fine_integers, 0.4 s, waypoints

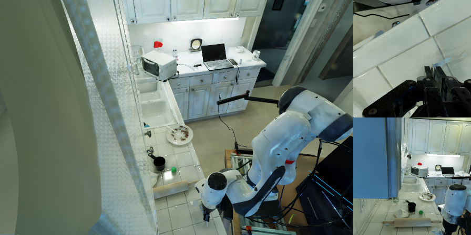R 294 189 55, 1 0 -100, 17 99 0, 8. Camera 419 492 1012, 6 -72 -69, -100 -9 0
29378,18891,5477,2668,31199,64,778

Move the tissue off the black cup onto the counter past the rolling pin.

30127,19571,3880,3018,31231,-29,2
